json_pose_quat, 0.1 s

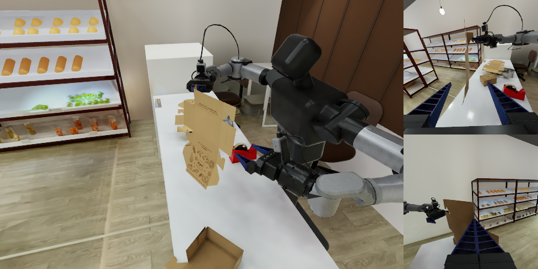R 469 -92 509, 34 92 22, 94 -34 -1, 2. L 358 212 403, 44 -90 0, -90 -44 -9, 90. Camera 658 762 879, -20 -80 -56, -97 24 1
{"right": {"position": [0.469, -0.092, 0.509], "rotation": [0.448, -0.514, -0.356, -0.639], "gripper": 0.002}, "left": {"position": [0.358, 0.212, 0.403], "rotation": [0.349, 0.583, -0.401, 0.615], "gripper": 0.090}}

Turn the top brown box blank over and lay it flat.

{"right": {"rotation": [0.449, -0.513, -0.357, -0.639], "gripper": 0.000}}
